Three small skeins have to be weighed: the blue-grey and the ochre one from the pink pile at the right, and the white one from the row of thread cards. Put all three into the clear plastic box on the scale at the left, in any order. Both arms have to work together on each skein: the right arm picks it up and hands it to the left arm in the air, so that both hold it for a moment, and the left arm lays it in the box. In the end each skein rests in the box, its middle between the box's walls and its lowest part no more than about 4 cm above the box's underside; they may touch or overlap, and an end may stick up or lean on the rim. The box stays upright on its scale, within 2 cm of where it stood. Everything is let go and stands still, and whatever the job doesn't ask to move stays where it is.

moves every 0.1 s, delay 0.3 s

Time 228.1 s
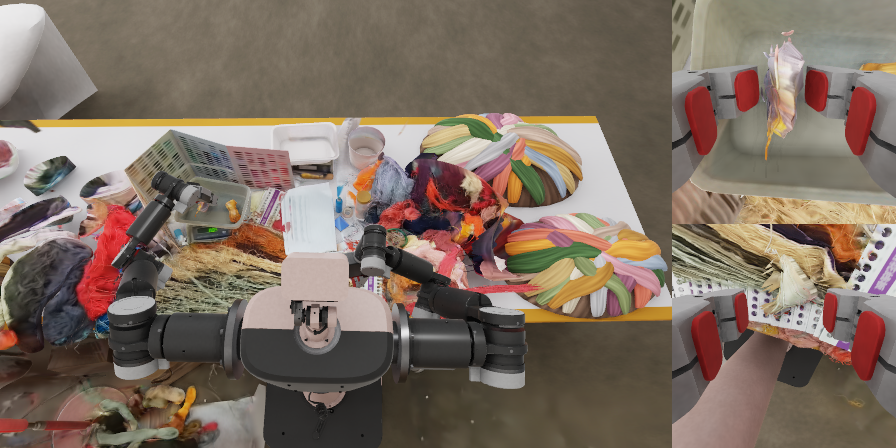C563 R509836358484599499595516528079e572766338 L374839449499592538599507486046e364748350

L500487495
L500487495
Re494503494 L500487495
Re493504492 L500487495
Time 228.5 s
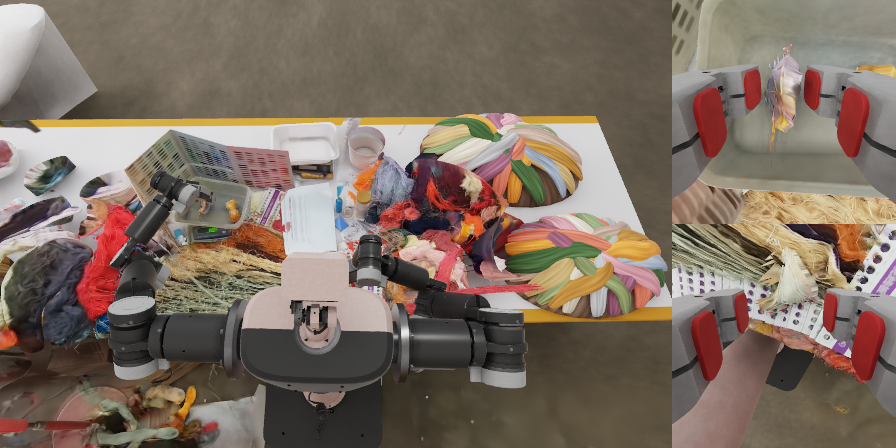C563 R509837357485599500594514532079e570769335 L374835448499592539599507485046e363748349

L500492497
L500491497
L500488495
L500487495
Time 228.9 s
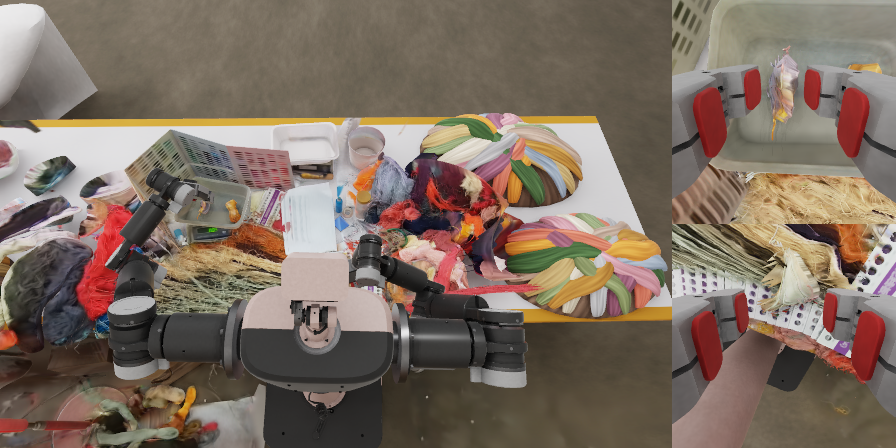C563 R509837357484599500593515533079e569769334 L374830446499592539599507485046e361747348

L500488495
Re494502494 L500488495
Re494502494 L500489496
L500490497
